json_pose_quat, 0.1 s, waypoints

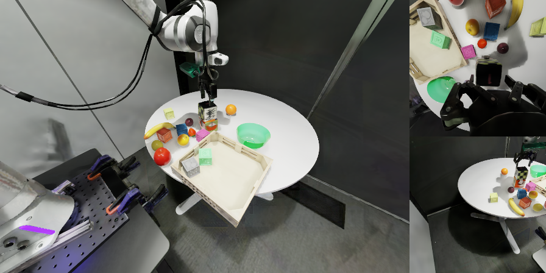R 669 -53 173, -1 -1 -100, 41 91 -1, 88. Camera 204 -440 468, 57 50 -65, 64 -76 -2
{"arm": {"position": [0.669, -0.053, 0.173], "rotation": [0.002, -0.212, -0.977, 0.006], "gripper": 0.088}}

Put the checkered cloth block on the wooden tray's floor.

{"arm": {"position": [0.670, -0.053, 0.172], "rotation": [0.002, -0.212, -0.977, 0.003]}}
